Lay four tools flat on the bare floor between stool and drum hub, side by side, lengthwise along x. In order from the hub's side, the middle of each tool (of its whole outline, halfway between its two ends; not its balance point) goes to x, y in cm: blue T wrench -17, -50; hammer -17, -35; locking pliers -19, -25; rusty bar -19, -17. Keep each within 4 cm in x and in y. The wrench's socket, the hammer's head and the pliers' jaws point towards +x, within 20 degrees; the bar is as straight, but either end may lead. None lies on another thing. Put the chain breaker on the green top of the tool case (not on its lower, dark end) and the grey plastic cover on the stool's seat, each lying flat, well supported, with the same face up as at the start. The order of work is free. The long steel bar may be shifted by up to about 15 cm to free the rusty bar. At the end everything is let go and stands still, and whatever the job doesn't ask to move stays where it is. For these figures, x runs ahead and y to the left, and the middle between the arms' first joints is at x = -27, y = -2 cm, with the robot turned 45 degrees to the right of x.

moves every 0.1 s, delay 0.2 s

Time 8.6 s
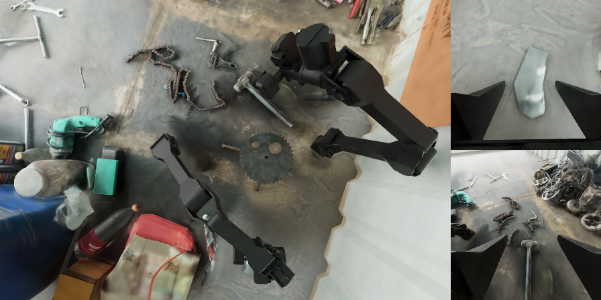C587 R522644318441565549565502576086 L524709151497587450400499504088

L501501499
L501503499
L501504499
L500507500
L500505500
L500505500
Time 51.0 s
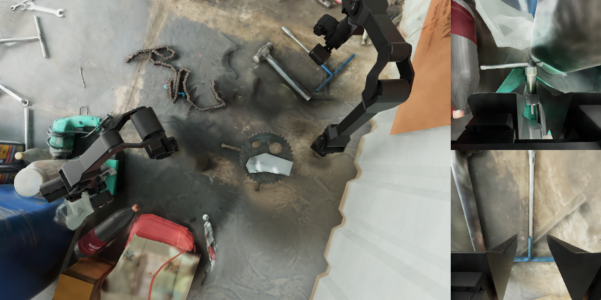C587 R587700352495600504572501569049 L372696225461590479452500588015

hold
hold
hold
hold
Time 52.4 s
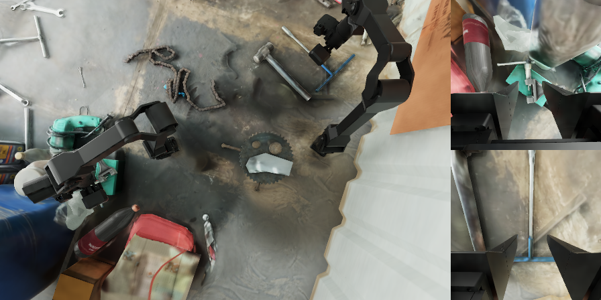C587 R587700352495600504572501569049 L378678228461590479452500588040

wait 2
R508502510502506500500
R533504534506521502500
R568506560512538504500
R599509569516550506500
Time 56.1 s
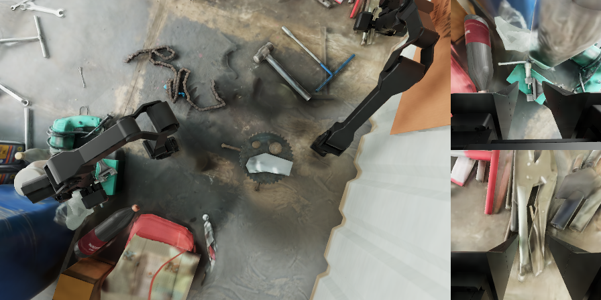C587 R642714382506593535598500482049 L379677229461590479452500588040

R500506499
R500506499
R499505499
R500500500
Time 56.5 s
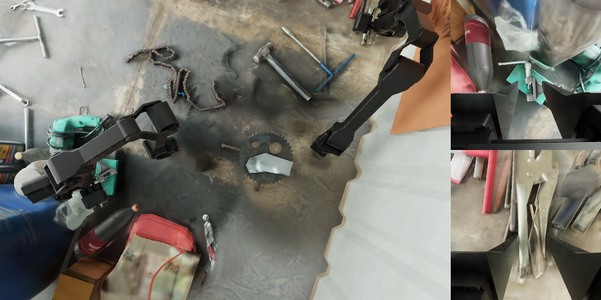C587 R642715382507593536598500481049 L379677229461590479452500588040

hold
hold
hold
hold
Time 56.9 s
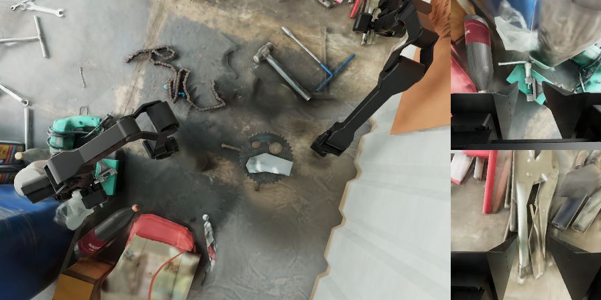C587 R642715382506593536598501481049 L379677229461590479452500588040

R500500499
R500499499
R499500499500501500460
R500500499500501500460
R500500499500500500460
R500500499500500500460
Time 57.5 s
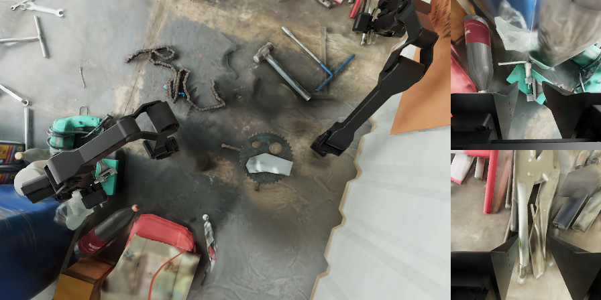C587 R641715382506593536598501481045 L379677229461590479452500588040

R501500499500500500460
R501486499
R500470499
R497452499
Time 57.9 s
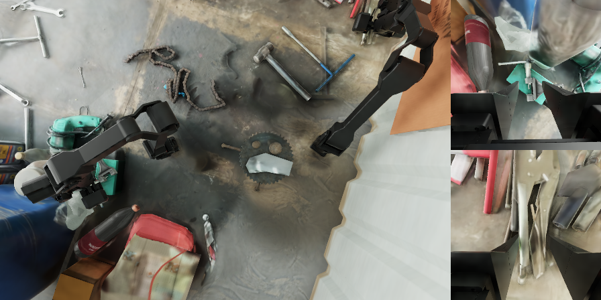C587 R641715381506593535598501481044 L379677229461590479452500588040

R495438502
R491435498
R488437495
R487438493
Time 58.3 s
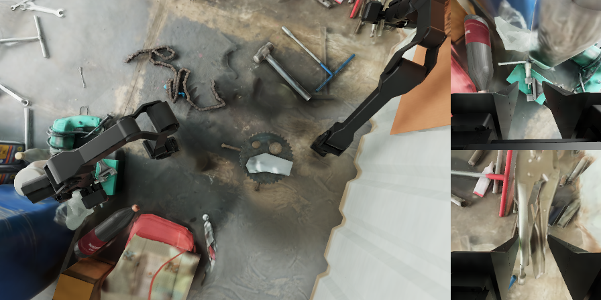C587 R641697381506594534598500481044 L379677229461590479452500588040

R487437492
R492461495
R497484498
hold
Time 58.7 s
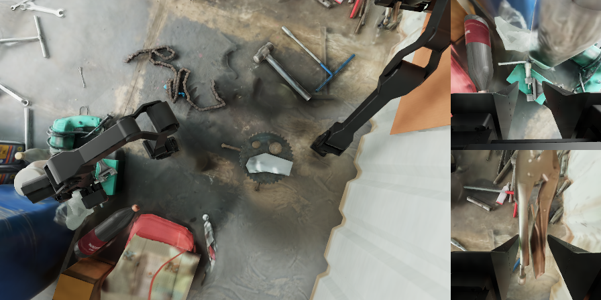C587 R636674379506594534598500481044 L379677229461590479452500588040

R500498501
R500495501
R500496501
R500497501
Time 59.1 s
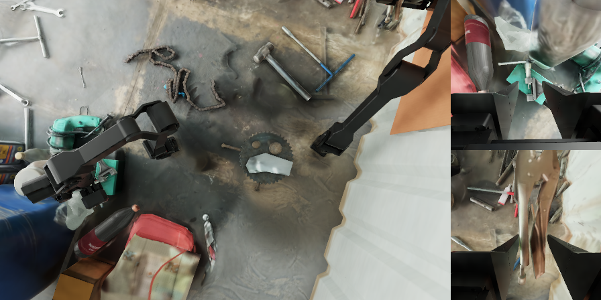C587 R636673378506594534598500481044 L379677229461590479452500588040

hold
hold
hold
hold
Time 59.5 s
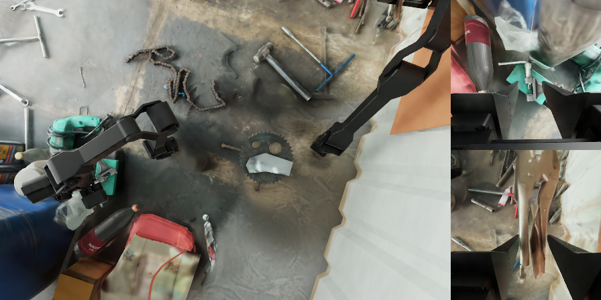C587 R636672379507593535598500481044 L379677229461590479452500588040

R494500500
R479498500500496500490
R459495499500491500490
R439493497499486500490
R425493491499483500490
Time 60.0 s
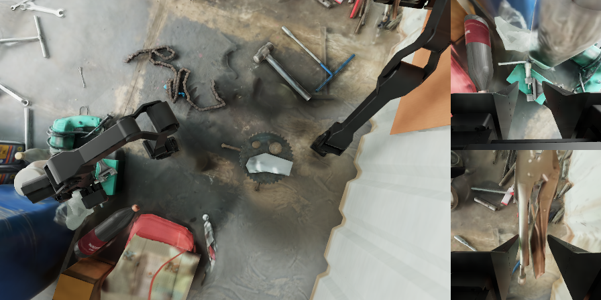C587 R631672378505594535599500484044 L379677229461590479452500588040

R413494482500480500490
R408496471500478500490
R406499460500476500490
R410501449500476500490
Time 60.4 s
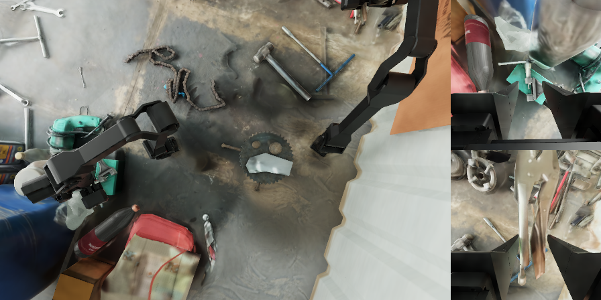C587 R599669374497594535600500509044 L379677229461590479452500588040

R417506440499475500490
R428509433499475500490
R441512430500476500490
R453514431500477500490
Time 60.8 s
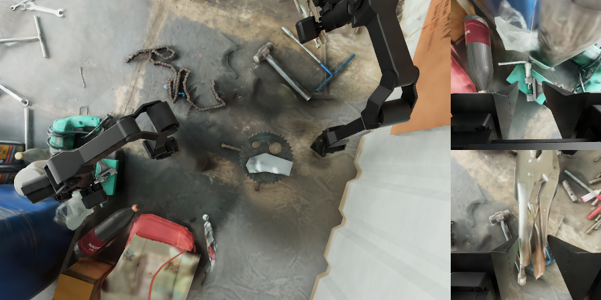C587 R564669352485594531590500543044 L379677229461590479452500588040

R464515436500479500490
R475516443500482500490
R483515452500485500490
R490512465500489500490
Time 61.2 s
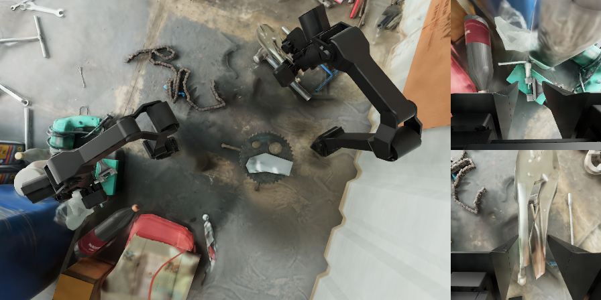C587 R546674325476594525573500568044 L379677229461590479452500588040

R495506480500494500490
R499503493
hold
hold
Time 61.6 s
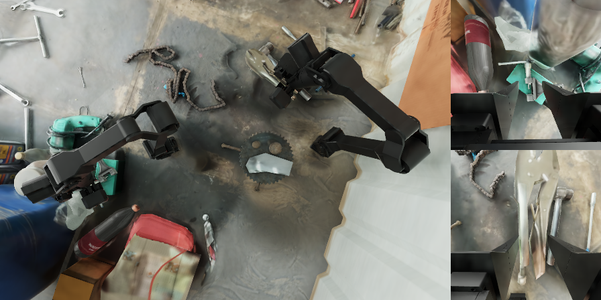C587 R543678313473594521563501578044 L379677229461590479452500588040

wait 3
R500506500
R500512500
R500515500
R499515500
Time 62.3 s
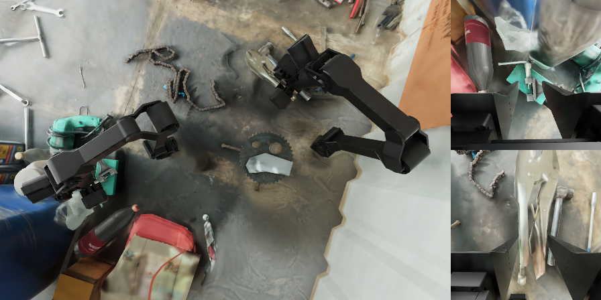C587 R543680313473594521563500578044 L379677229461590479452500588040

R499515500
R500515501
R500514501
R500515500
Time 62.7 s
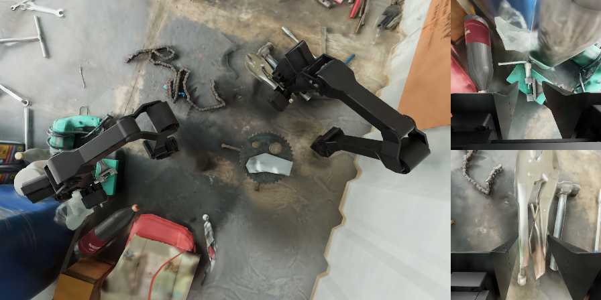C587 R543686313473594522563500578044 L379677229461590479452500588040

R500509500
R502509499
R503510498
R504514497
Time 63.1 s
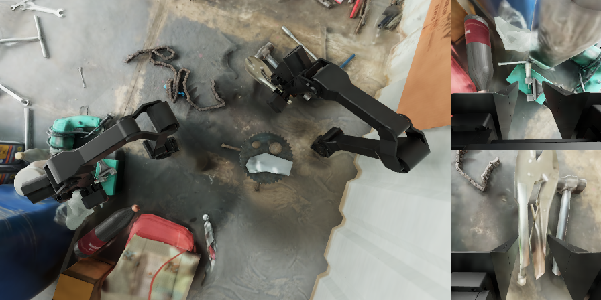C587 R543691313473594522563500577044 L379677229461590479452500588040

R504514497
R503510498
R503510497
R504511497
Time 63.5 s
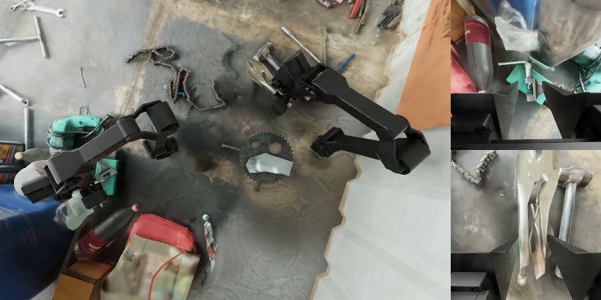C587 R545696312473594522564500577044 L379677229461590479452500588040

R504514497
R504514496
R502509497
R503510498
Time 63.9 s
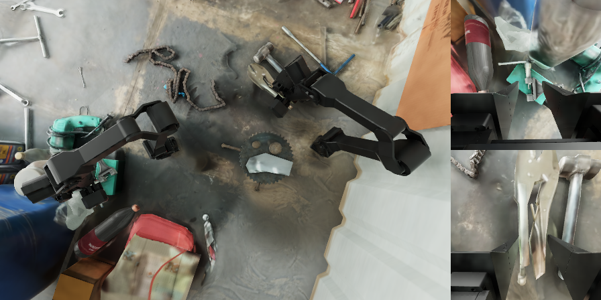C587 R546701310473594522564500577044 L379677229461590479452500588040

R503512499
R503514498
R503515497
R502515497
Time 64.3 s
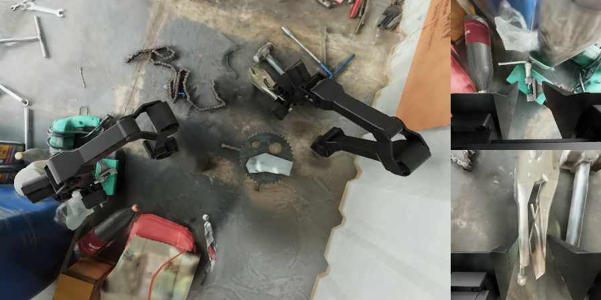C587 R548705309473594522564500577044 L379677229461590479452500588040

R503514497
R502513499
R501514500
R500509500
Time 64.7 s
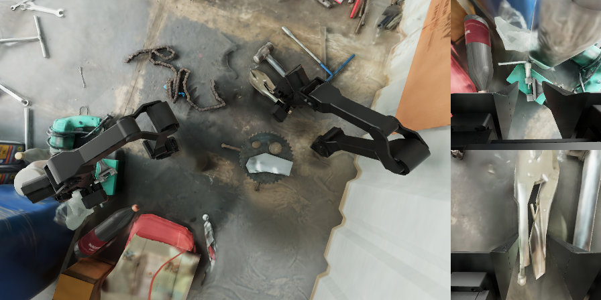C587 R549710308473594522564500577044 L379677229461590479452500588040

R500505500
R500504500
R500504500500499500517
R500502499500499500517
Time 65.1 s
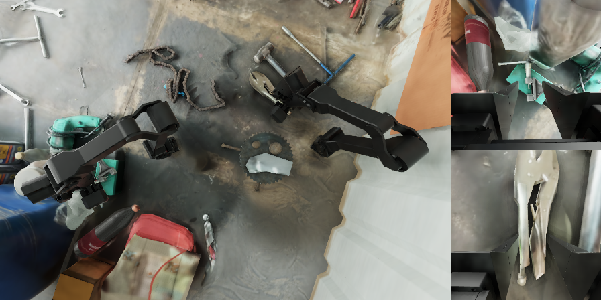C587 R549714308473594522564500577044 L379677229461590479452500588040

R500501499499500500517
hold
hold
R501501499
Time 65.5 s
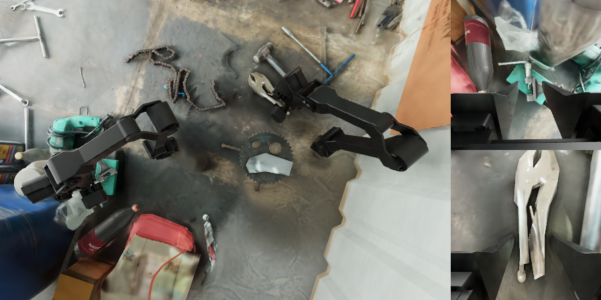C587 R549714309472593522563500578061 L379677229461590479452500588040

hold
hold
R500483499
R500465499
